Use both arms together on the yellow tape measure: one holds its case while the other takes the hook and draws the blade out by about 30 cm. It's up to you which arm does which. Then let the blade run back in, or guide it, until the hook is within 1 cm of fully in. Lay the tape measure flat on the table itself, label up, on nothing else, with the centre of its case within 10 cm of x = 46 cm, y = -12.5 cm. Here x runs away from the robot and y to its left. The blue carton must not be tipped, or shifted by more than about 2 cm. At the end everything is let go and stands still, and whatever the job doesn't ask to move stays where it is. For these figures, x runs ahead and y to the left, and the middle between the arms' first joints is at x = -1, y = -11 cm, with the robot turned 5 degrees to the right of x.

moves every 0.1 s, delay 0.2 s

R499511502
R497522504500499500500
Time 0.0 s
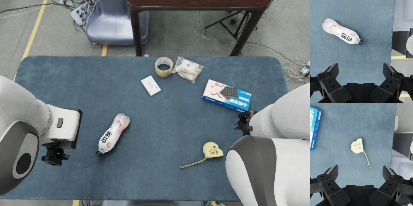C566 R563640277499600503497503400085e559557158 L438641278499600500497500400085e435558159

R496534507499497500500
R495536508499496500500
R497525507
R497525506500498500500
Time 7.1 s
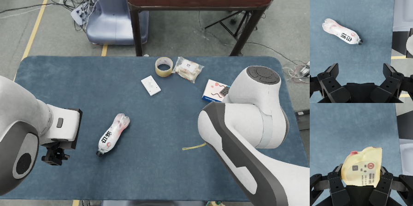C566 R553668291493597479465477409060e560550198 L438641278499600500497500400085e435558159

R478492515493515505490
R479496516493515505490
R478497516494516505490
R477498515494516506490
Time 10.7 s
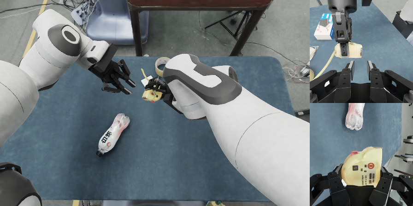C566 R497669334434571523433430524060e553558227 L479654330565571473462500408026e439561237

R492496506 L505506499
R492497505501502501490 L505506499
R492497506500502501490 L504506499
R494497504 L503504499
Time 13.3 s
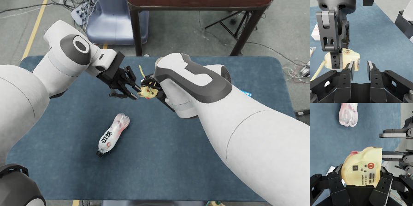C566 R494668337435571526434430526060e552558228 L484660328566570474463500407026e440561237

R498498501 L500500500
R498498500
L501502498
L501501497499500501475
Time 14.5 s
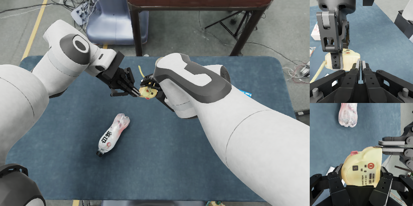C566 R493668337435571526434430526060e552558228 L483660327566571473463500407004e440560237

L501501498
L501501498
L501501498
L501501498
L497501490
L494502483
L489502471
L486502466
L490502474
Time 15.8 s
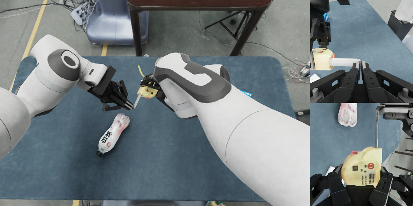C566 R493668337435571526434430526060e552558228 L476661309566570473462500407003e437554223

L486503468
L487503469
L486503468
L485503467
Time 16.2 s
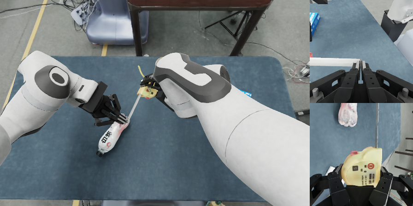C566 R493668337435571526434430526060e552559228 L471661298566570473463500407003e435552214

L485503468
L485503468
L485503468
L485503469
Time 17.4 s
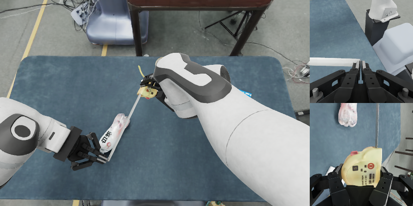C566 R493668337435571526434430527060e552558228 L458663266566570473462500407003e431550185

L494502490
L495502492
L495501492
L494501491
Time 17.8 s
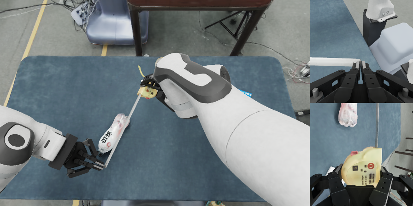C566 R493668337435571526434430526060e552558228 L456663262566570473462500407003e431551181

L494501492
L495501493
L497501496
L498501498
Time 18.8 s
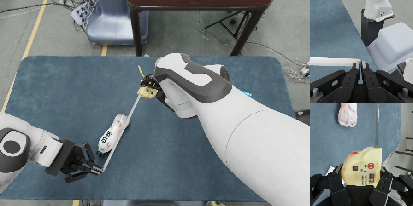C566 R493668337435571526434430527060e552558228 L454664259566570473462500407003e431552178

hold
hold
L499500500500500500522
L499499500500500500522
L497497501500500500520
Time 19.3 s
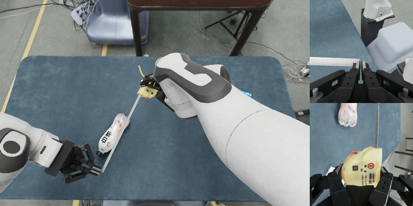C566 R493668337435571526434430526060e552558228 L454664258565571473463499407011e431552178

L497494503500500499510
L491487505
L486482506
L483479507
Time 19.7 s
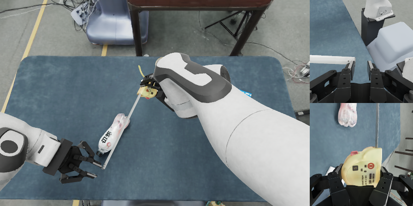C566 R493668337434571526434429527060e552558228 L451661260566571473463499407026e431552178

L484480507
L492488504
L498496502
L502501500
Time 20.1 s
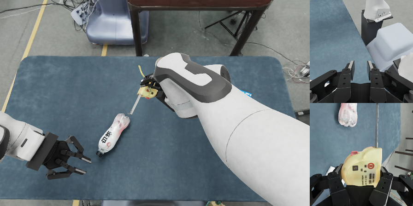C566 R493668337435571526434430526060e552558228 L446655262566571473463499407026e431552177

L502500501
L502499501
L502499501
L501499501
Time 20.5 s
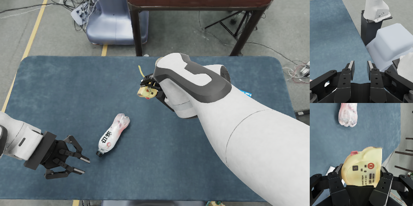C566 R493668337435571526434430526060e552558228 L446655262566570473463499407026e431552178

hold
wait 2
R501503494499497498490
R501505489499493496490
R501507485498489495490
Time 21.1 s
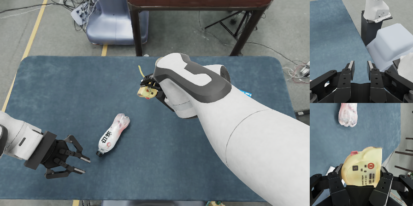C566 R493669335435572524432431524060e552558228 L446655262566570473463499407026e431552178

R501506486497488494490
R502508487497486492490
R501509489498485492490
R500510491498485492490
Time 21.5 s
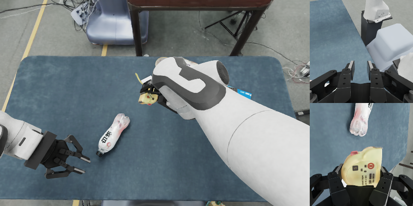C566 R494673329440579510422439511060e552559229 L446655262566570473463499407026e431552178

R502511491498485491490
R502511492499485490490
R501511493500485490490
R502513494501486490490
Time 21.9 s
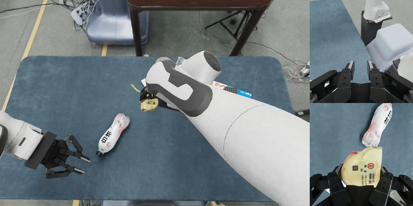C566 R494677325450587496414450492060e551560231 L446655262566570473463499407026e431552178

R502514495501486489490
R503516496501488488490
R502518497502489487490
R503523496504494485490
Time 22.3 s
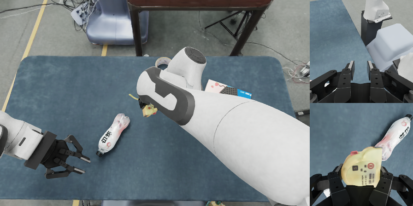C566 R495683323464593491410463476060e548562233 L446655262566570473463499407026e431552178

R504526495505499483490
R505529490506501481490
R506530489506501482490
R507530489504500488490
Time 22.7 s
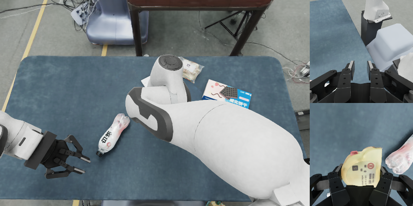C566 R496693320487599496406487469060e543564235 L446655262566570473463499407026e431552178

R507527490502500495490
R507522492500501498490
R505516493501501498490
R501512494
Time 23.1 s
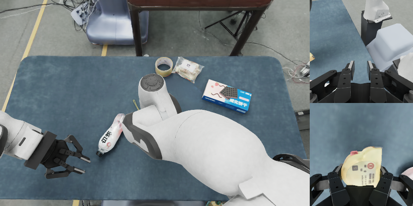C566 R498704316498600499405498469060e538566236 L446655262566570473463499407026e431552178

R501511497
R503510499
R502508500
R501507499
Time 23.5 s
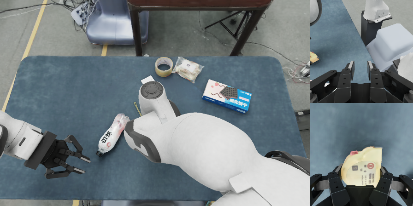C566 R499710314500600500405500470060e537568237 L446655262566570473463499407026e431552178

R501507498
R501508498
R501508499
R501504500
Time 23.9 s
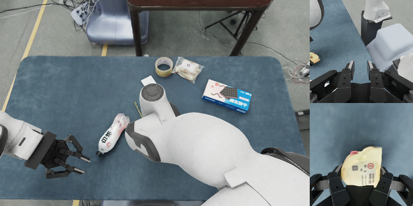C566 R499712313500600500405500469060e536569238 L446655262566570473463499407026e431552178

R501502500
R501502500
R501502500
R501502500
R501502500
R501502500
R501502500
R501502500500500499524
R501502500500500499524
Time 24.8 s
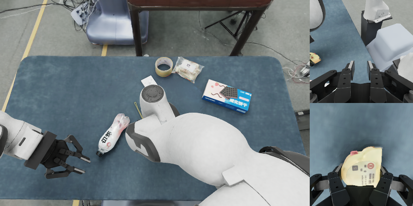C566 R499712313500600500405500469061e536569239 L446655262566570473463499407026e431552178

R501501500500500500524
R500498501500500500518
R499485500500500500509
R499475498
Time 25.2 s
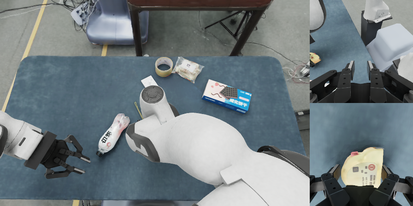C566 R499713313500600501405500470084e536568238 L446655262566570473463499407026e431552178

R500460498
R501454497
R501453498
R501457497
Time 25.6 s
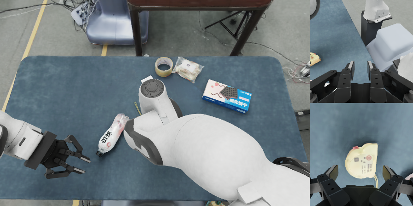C566 R499696314500600501405500469085e540563231 L446655262566570473463499407026e431552178

R501477498
R501494498
R500505499
R500502500
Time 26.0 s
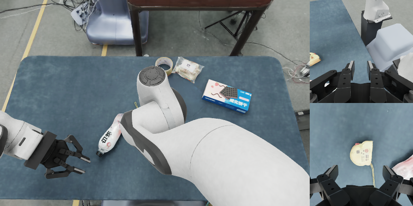C566 R499687313500600500405500469085e543559225 L446655262566570473463499407026e431552178

R500498500
R501498499
hold
hold
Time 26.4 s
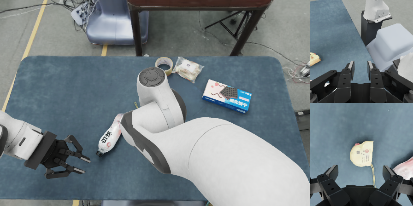C566 R499688313500600500405500469085e543559226 L446655262566570473463499407026e431552178

hold
hold
hold
hold
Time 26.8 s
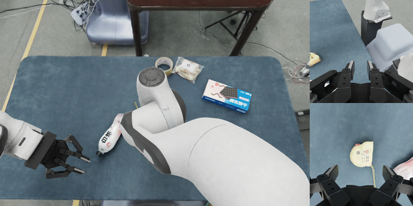C566 R499688313500600500405500469085e543559226 L446655262566570473463499407026e431552178

hold
hold
hold
hold
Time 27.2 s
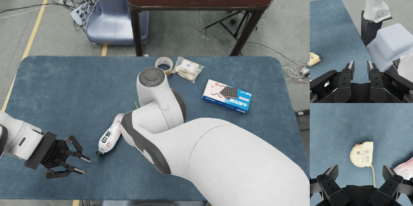C566 R499688313500600500405500469085e543559226 L446655262566570473463499407026e431552178

hold
hold
hold
hold
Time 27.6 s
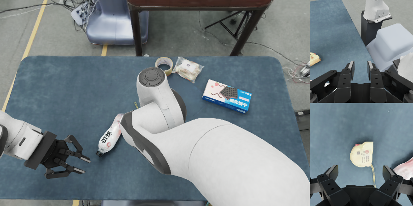C566 R499688313500600500405500469085e543559226 L446655262566570473463499407026e431552178

done
